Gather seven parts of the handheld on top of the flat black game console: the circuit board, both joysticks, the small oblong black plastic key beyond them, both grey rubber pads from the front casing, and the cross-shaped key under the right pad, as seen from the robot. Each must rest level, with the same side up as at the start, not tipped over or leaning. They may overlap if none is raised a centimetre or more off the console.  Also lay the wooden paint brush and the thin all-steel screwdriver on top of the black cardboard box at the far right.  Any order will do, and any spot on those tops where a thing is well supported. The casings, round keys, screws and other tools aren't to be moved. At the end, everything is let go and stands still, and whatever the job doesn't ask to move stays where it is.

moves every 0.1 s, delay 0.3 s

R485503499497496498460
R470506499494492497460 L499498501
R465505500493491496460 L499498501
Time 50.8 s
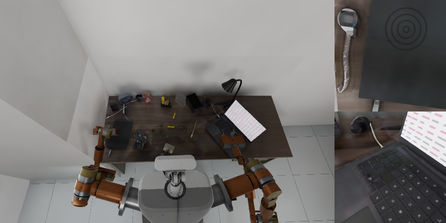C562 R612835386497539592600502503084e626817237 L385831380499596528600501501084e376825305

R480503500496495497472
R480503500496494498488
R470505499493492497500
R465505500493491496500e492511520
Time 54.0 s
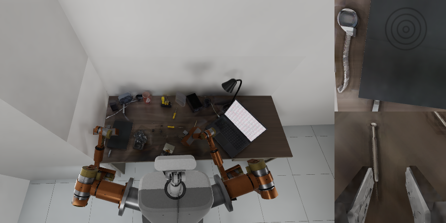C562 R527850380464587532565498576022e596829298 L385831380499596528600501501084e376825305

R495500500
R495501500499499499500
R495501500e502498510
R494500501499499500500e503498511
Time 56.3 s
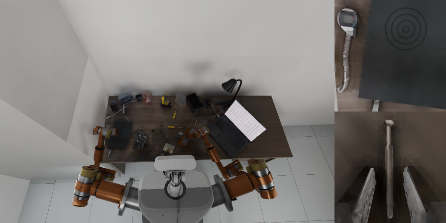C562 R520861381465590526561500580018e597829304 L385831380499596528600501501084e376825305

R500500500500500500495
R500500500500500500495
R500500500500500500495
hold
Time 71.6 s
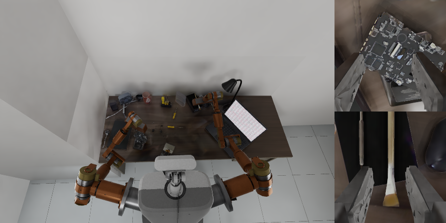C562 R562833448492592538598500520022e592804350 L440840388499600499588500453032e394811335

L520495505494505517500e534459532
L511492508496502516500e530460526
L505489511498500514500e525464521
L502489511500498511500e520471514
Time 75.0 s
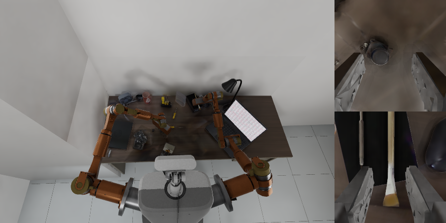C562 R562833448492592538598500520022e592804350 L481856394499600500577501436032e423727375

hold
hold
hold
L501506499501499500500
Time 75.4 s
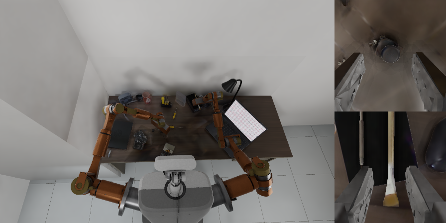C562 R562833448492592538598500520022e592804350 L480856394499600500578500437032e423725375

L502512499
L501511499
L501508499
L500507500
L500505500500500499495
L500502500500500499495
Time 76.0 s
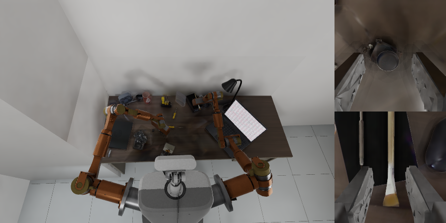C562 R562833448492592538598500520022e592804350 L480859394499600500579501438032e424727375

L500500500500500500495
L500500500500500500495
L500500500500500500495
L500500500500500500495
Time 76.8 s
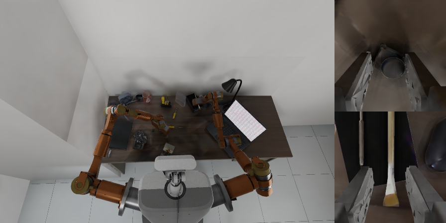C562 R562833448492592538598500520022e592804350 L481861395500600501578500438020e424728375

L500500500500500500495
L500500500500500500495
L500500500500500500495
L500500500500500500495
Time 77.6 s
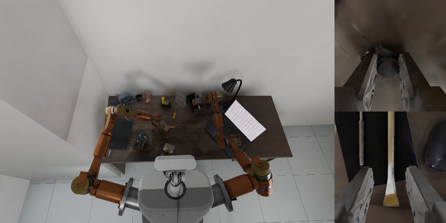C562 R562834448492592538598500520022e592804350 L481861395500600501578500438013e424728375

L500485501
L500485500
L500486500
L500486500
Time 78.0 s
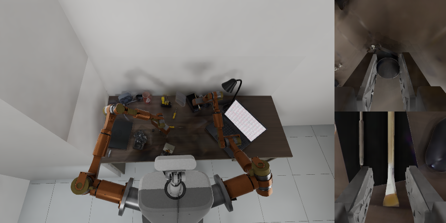C562 R562834448492592538598500520022e592804350 L480856395500600501578501438014e423724375

L500485501
L500490501
L500496501
hold
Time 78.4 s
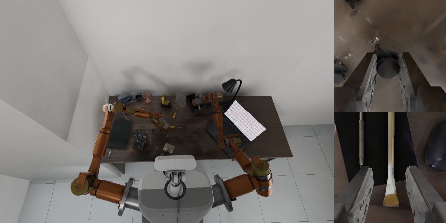C562 R562834448492592538598500520022e592804350 L480851395500600501578501438014e422721375

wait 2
L493501502500496500500e498498500
L474504508499485501500e493492501
L448506516498471503500e485484502
L427505523499458503500e478478503
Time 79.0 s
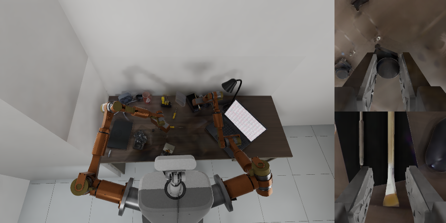C562 R562834448492592538598500520022e592804350 L480849395500600501579500439014e421718376

L415502525500450502500e473474502
L406498526501445502500e469472501
L408494523503445502500e469474500
L417492518504450501500e472477498
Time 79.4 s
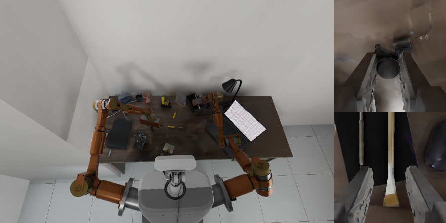C562 R562834448492592538598500520022e592804350 L450851402497600497600503494014e413710376

L434493512504460500500e477482498
L460495507503475500500e486489498
L485497503502491500500e495495499
L498499501
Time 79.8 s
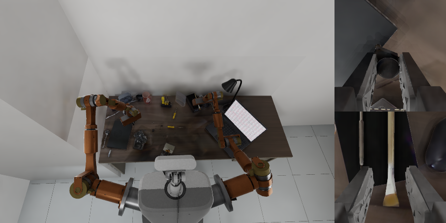C562 R562834448492592538598500520022e592804350 L415849409496600500577503563014e402702376

hold
hold
hold
L499505500
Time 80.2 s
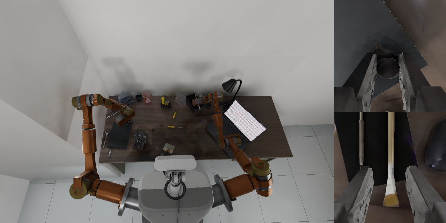C562 R562834448492592538598500520022e592804350 L412849409496600501572502569014e400700376

L499511499
L500510499
L500507499
L500504500500500500518
L500501500499500500518
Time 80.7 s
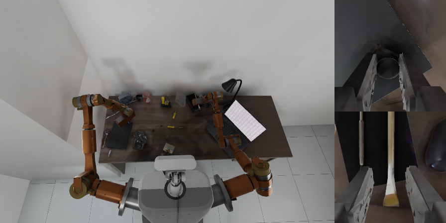C562 R562834448492592538598500520022e592804350 L411851408496600501572502569014e400702376

hold
hold
hold
hold
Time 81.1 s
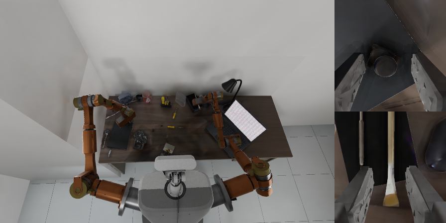C562 R562834448492592538598500520022e592804350 L412852409496600500572502569032e400703376

L500494500
L500488500
L500490501
L500490500501500500540
L500487500500500500540
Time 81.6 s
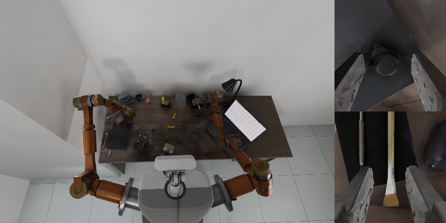C562 R562834448492592538598500520022e592804350 L412850409496600501572502569032e400702376

L501485501500500500533
L500485501500500500512
L500485501
L500491501
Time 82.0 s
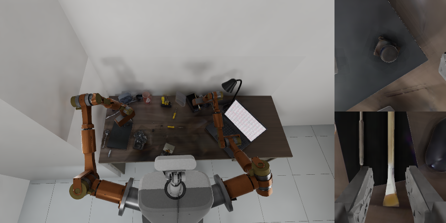C562 R562834448492592538598500520022e592804350 L411846409496600500572502569076e399698375

L501496501
L500499500
hold
hold
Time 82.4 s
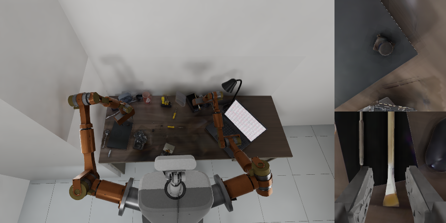C562 R562834448492592538598500520022e592804350 L412841410496600501572502569084e399694373

L520505486500503499500e519498498
L558515452500510498500e559497493
L575522422499515497500e587499485
L552518430498512499500e573501483
L519507468499505500500e533501491
L503501494
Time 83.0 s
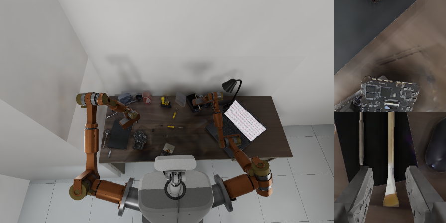C562 R562834448492592538598500520022e592804350 L427845396499600501578500562084e411693372

hold
hold
hold
L501504500500501500500e504504500
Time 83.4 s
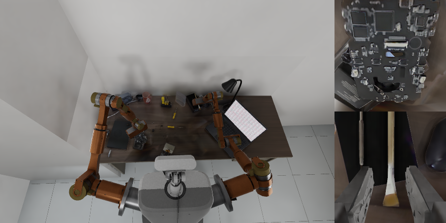C562 R562834448492592538598500520022e592804350 L437849383500600499583501556084e427694369

L502513500500504500500e507512502
L502515499500505501500e506513503
L500507498e502507501
L500502499
hold
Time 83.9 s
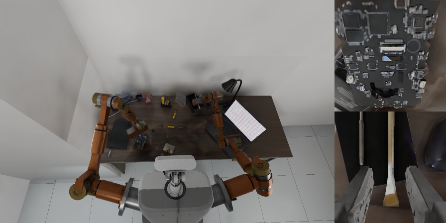C562 R562834448492592538598500520022e592804350 L437851383500600499585501553084e429696369

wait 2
L501504498
L502509497501500499500
L502509498
L500506499
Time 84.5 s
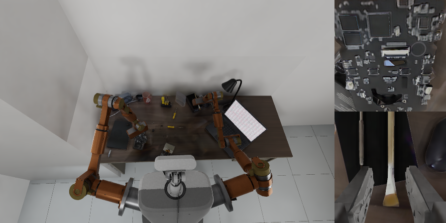C562 R562834448492592538598500520022e592804350 L437853383499600499585501552084e429698370

L500503500499500500495e495503502
L500501500500500500495e495501502
L500500500500500500495
L499500500500501500495
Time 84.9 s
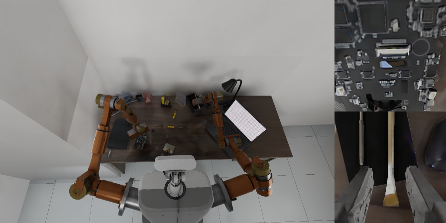C562 R562834448492592538598500520022e592804350 L438856382500600500586500552083e431700370

L500500500500500500495
L500500500500500500495
L500500500500500500495
L500500500500500500495
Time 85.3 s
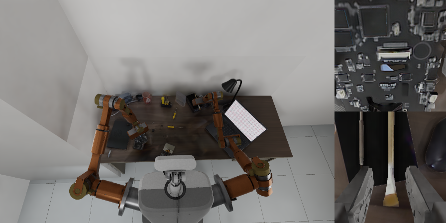C562 R562834448492592538598500520022e592804350 L438856383500600500586500552076e429700370

L500500500500500500495
L500500500500500500495
L500494500500500500508
L500488500
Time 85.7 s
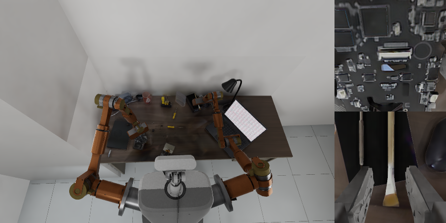C562 R562834448492592538598500520022e592804350 L438856383500600500586500552073e429700370

L500485500
L500485500
L500486501
L500486500
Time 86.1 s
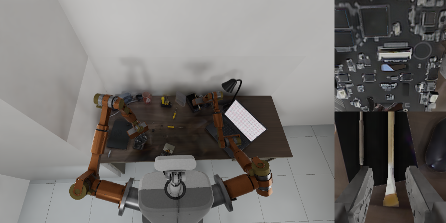C562 R562834448492592538598500520022e592804350 L438852383500600500585500552073e428697370

L500486500
L500486501
L500490501
L500497500
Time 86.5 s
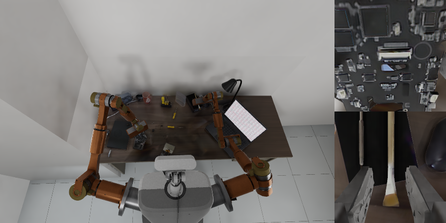C562 R562834448492592538598500520022e592804350 L438847383500600500585500552073e427692369

hold
hold
hold
L478500518501494501500e484502506
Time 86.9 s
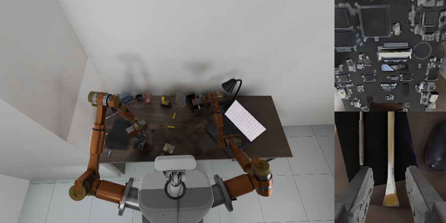C562 R562834448492592538598500520022e592804350 L438844383500600501585500552073e423690368

L422503550503480503500e448507517
L374507562504469505500e422513521
L388508539502474505500e434513514
L449505513500489502500e469507505
L491502501
hold
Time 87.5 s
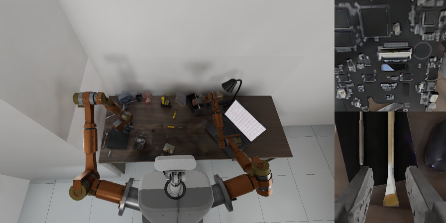C562 R562834448492592538598500520022e592804350 L403845400494600504567501574073e406692373

hold
hold
L500506500
L500512500
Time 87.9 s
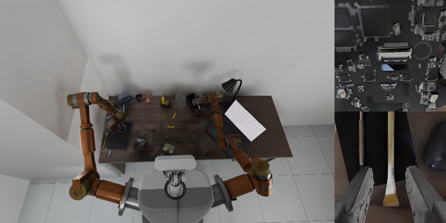C562 R562834448492592538598500520022e592804350 L395846401493600503563503578073e399694374

L500513500
L500510500
L500507500
L500504499500499500514e494503501
L500501500500499500511e494501500
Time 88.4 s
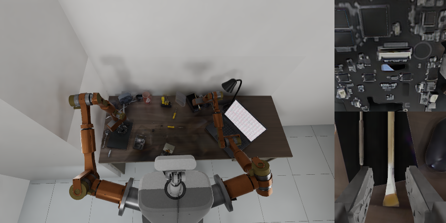C562 R562834448492592538598500520022e592804350 L395850401493600502563503578073e399697375

hold
hold
hold
hold
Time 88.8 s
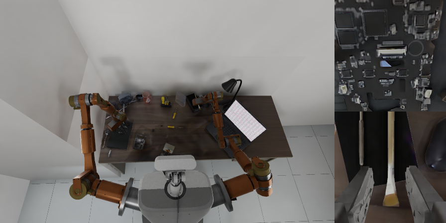C562 R562834448492592538598500520022e592804350 L395851402493600503562502578084e398698375

L500494500
L500488500
L500485501
L500485500
L500486500
L500486501
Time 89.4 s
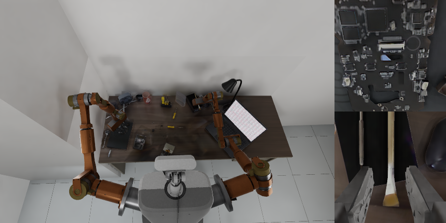C562 R562834448492592538598500520022e592804350 L395848402493600503562502578084e398695374

L500485501
L500488500
L500494500
hold
